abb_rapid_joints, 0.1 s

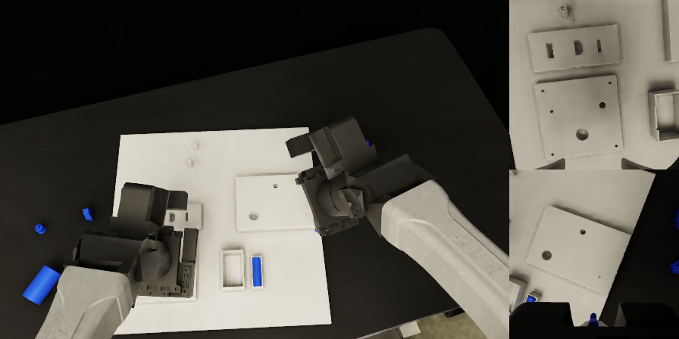R joints 10 96 73 -46 -4 5, 336 -176 90, 35 13 -93, 11 -99 -10, 9. L joints -25 106 79 -49 1 -5, 320 95 60, 22 -12 -97, -35 -94 4, 64. Camera 146 -5 777, 42 -12 -90, -29 -96 0
T_ROB_R: MoveAbsJ [9.9,95.6,73.1,-45.8,-4.1,5.2], vmax, fine, tool0;
T_ROB_R: g_MoveTo 9.4;
T_ROB_L: MoveAbsJ [-24.7,105.5,79.3,-49.2,0.7,-4.9], vmax, fine, tool0;
T_ROB_L: g_MoveTo 64.0;

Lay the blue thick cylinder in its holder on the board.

T_ROB_R: MoveAbsJ [19.9,103.7,83.9,-49.0,-8.9,7.6], vmax, fine, tool0;
T_ROB_R: g_MoveTo 0.0;
T_ROB_L: MoveAbsJ [-12.1,100.0,77.8,-46.0,7.2,18.5], vmax, fine, tool0;
T_ROB_L: g_MoveTo 63.2;
